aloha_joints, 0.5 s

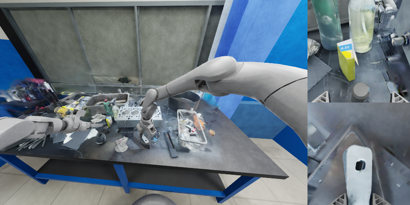R joints 55 0 -129 -79 -32 36 28, 513 105 88, 20 17 -97, -63 77 0, 26. L joints 79 62 -34 -111 -62 52 -9, 553 471 164, 72 -12 -68, -16 -99 -1, 69. Base. Camera 50 26 665, 87 -1 -50, 0 -100 2
[1.375, 1.090, -0.589, -1.930, -1.080, 0.913, -0.149, 0.58, 0.963, -0.004, -2.244, -1.386, -0.550, 0.624, 0.483, 0.22, 0.000, 0.000, 0.000]

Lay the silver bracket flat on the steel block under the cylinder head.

[1.375, 1.090, -0.589, -1.930, -1.080, 0.913, -0.149, 0.58, 0.953, -0.001, -2.248, -1.383, -0.556, 0.624, 0.480, 0.17, 0.000, 0.000, 0.000]
